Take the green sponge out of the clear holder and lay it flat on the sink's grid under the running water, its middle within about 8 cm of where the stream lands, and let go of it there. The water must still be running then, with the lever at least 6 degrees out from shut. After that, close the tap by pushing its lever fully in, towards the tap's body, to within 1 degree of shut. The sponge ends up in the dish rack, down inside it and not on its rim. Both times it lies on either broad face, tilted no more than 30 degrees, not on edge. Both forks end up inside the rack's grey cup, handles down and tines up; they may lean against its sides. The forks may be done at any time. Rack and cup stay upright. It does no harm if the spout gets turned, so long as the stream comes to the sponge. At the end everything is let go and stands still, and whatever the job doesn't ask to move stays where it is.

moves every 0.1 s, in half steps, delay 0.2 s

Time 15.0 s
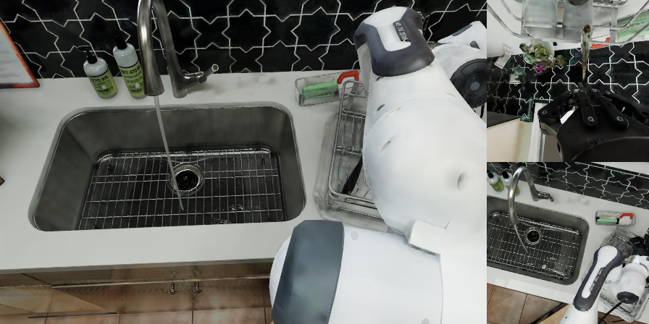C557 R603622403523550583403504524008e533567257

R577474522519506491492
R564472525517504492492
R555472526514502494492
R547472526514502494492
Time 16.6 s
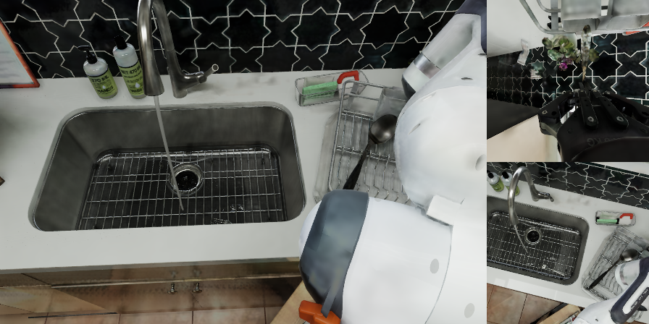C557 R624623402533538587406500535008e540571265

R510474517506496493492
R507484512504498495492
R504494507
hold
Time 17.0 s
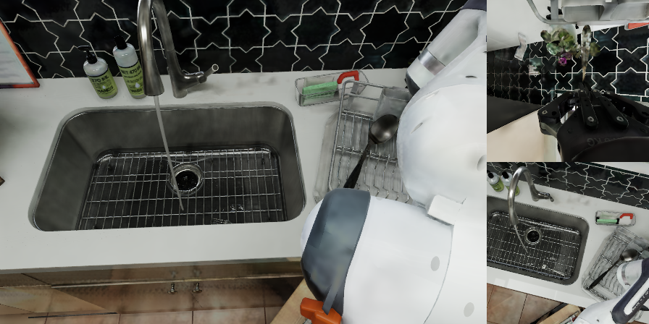C557 R625620404532534588406502533008e540572265

hold
hold
hold
R497498497
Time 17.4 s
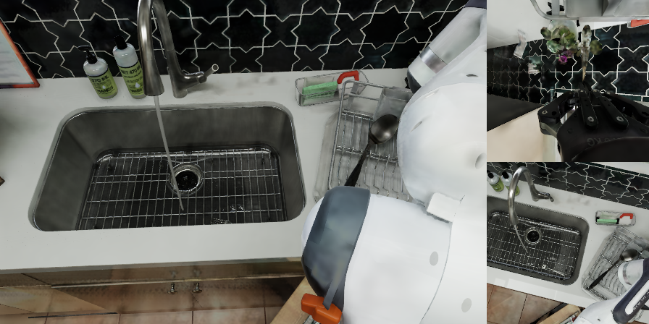C557 R626620405532534588406503533008e540572266

R497498497
R497498497
R497498497
R497498497
R497498497
R497498497
R497498497
R497498497
R497498497
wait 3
R499502498
R499504498
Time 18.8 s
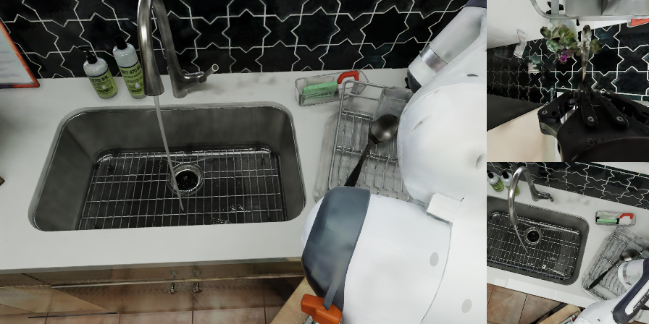C557 R625619405532534589406502533008e540572266

R499504496
R502534494502500501492
R502564492
R504562493502500499492
R507568496
R507568498
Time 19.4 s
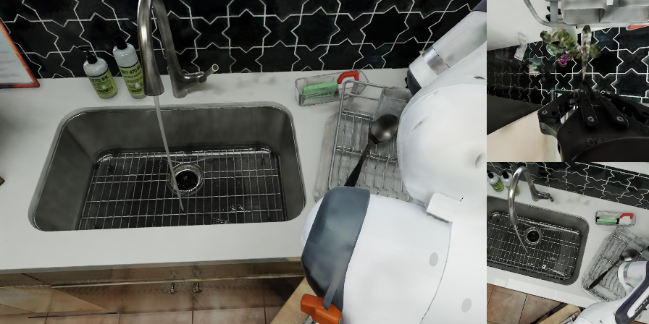C557 R625625403533533589406501534008e540572266

R506556502
R506554502
R503546503
R503542503
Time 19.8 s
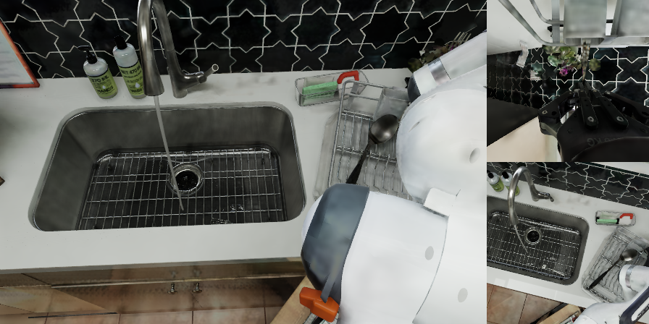C557 R625633402533533589406502534008e541573267

R503532503
R505528504
R505526504
R505526504
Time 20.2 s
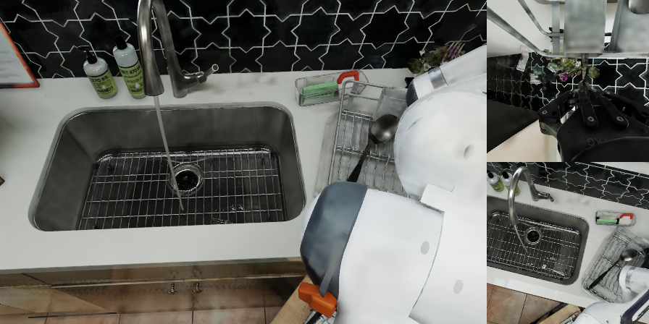C557 R625638401533533589406502534008e541573268

R505526506
R505526506501498498492
R505526506
R505522506
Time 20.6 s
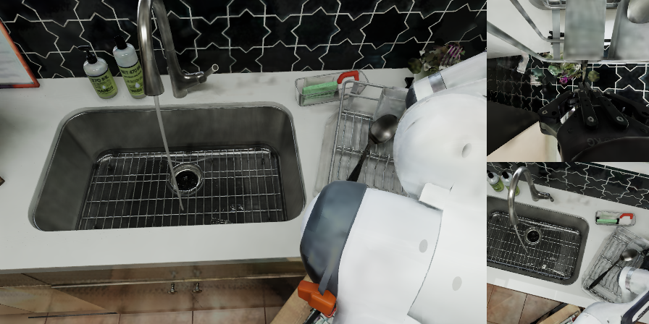C557 R625641400533533589406502534008e540574268

R505518506
R507512506
R506508508
R506508508
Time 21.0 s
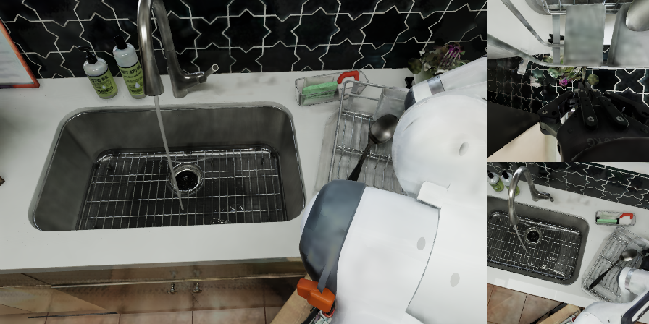C557 R624643400533533589406502534008e540574269

R506508508
R506508508
R505506506
R503502505
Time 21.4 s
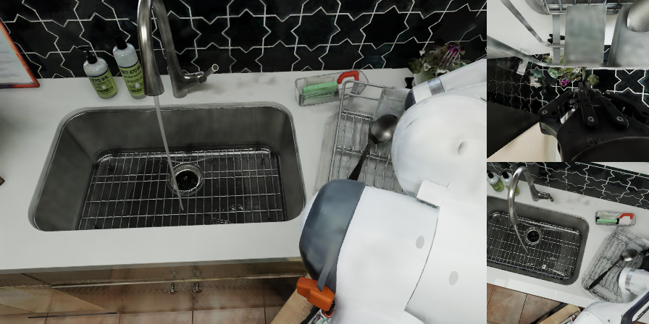C557 R625644400532532589406503533008e541574269

R503498505
R501496502
R501496502
R501496502
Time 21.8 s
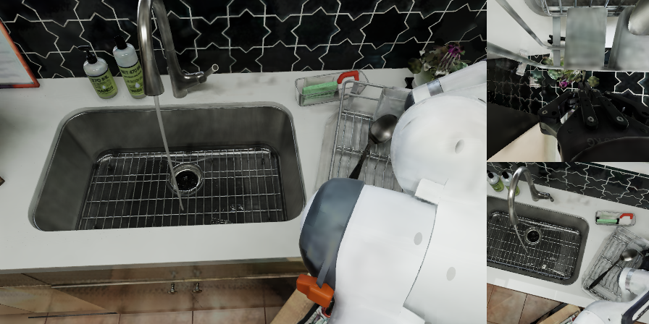C557 R625644401532532589406503533008e541574270

R501498502
hold
hold
hold
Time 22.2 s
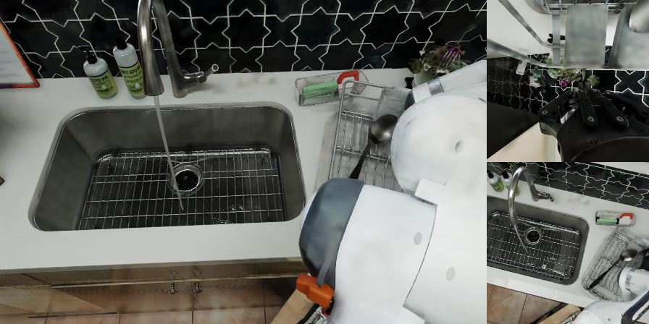C557 R625644401532532589406503533008e541575270

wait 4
R501500498498500501534
R501500498498500501534
R501500498498500501533
R501502498498500501523
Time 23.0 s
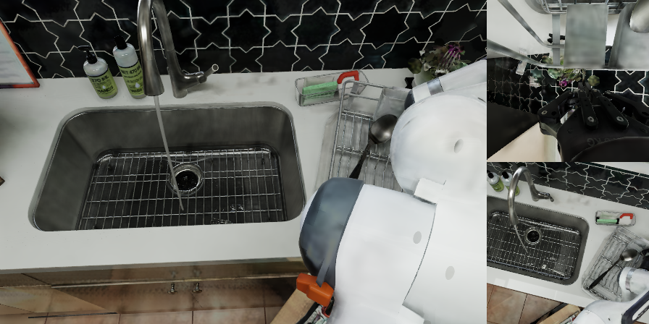C557 R625644401532532589406503533019e541575270

R501504496498500501513
R501504498
hold
hold
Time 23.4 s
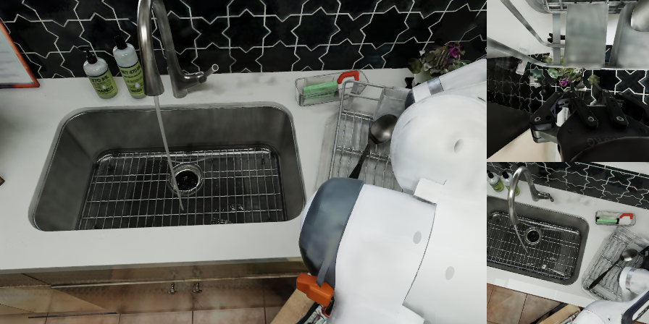C557 R625644401532532589406503533043e541575270

hold
hold
hold
hold
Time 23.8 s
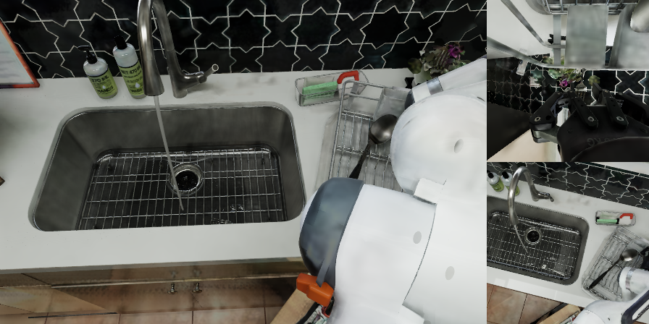C557 R625644401532533589406503533043e541575270

hold
R492496477
R485492452498498499500
R462486443494488492500
R439480436487476486500
R424476455483466480500
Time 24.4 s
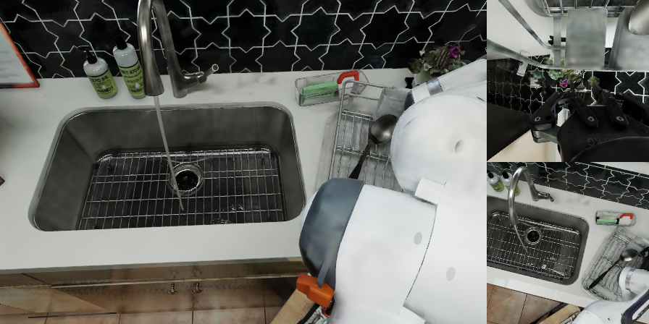C557 R625645399532534588405504532043e540573268

R412476474481458480500
R409482492481456480500
R410492503480456482500
R412498510480454482500
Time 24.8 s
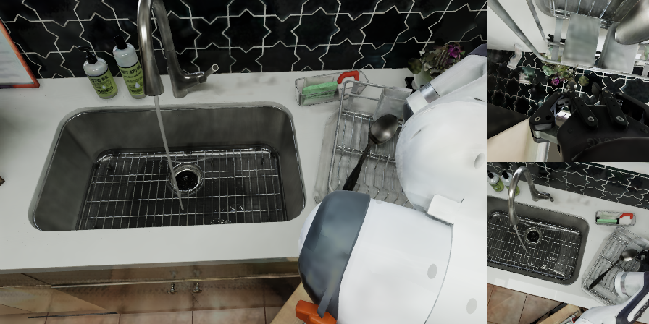C557 R617641396522541589403519515043e539570263

R413500514478454481500
R414502515478454483500
R414500515478454483500
R416498517478454483500
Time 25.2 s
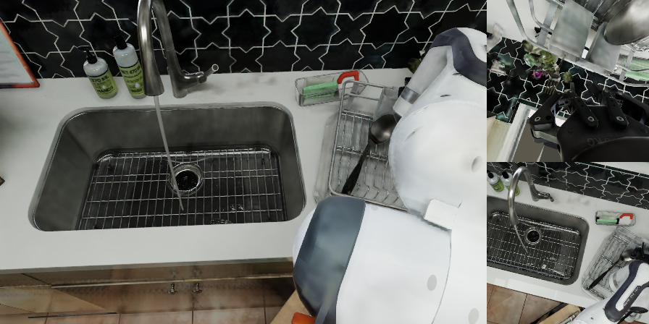C557 R608640400509550586406532491043e537569262

R422496519478454483500
R423496521478454483500
R427498522476456483500
R431502523475456484500
